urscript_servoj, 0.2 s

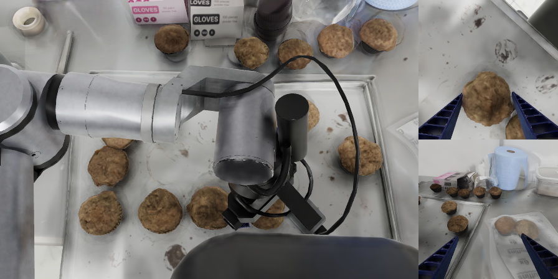R joints 76 -51 -50 -124 11 -42 -8, 237 -421 165, 89 35 -29, 36 -93 -4, 103. L joints -93 34 -72 -107 99 74 132, 225 -71 43, -25 -24 -94, -70 71 0, 79. Camera 136 27 698, 32 1 -95, 3 -100 0
servoj([1.3280, -0.8897, -0.8769, -2.1652, 0.1948, -0.7281, -0.1473]) # right
rq_move(0) # right
servoj([-1.6174, 0.5992, -1.2508, -1.8642, 1.7198, 1.2976, 2.3082]) # left
rq_move(60) # left

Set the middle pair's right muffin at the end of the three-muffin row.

servoj([-1.6444, 0.6076, -1.2234, -1.8647, 1.7532, 1.3212, 2.3027]) # left
